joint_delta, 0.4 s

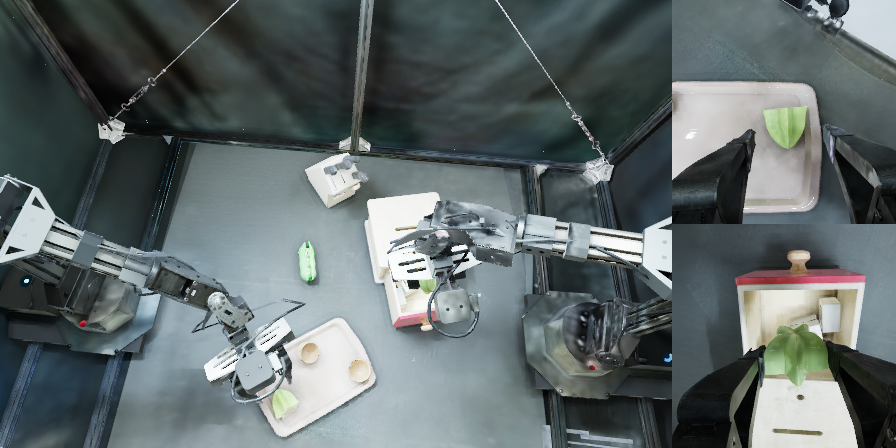R joints -14 0 17 5 81 -119, 63 -157 150, -11 -13 -99, -26 96 -9, 41. L joints -5 -2 43 -63 33 95, -140 107 98, -54 -41 -73, -61 79 0, 51. Camera -199 5 940, 42 2 -91, 9 -100 2

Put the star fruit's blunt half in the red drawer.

R507535516491474505489 L500500500501500499501
